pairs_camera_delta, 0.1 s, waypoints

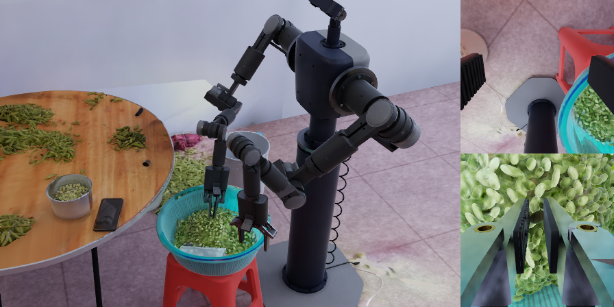R -71 233 2002, -12 93 35, -98 -6 -19, 11. L 73 281 1585, 5 82 57, -88 -23 41, 75. Camera 1157, 0 -83 -56

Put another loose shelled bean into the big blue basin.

R: position x=+0 y=+1 z=+0 rotation rx=-0.1 ry=+0.0 rz=+0.0 grip=-2 | L: position x=+0 y=+0 z=+0 rotation rx=+0.0 ry=+0.1 rz=+0.0
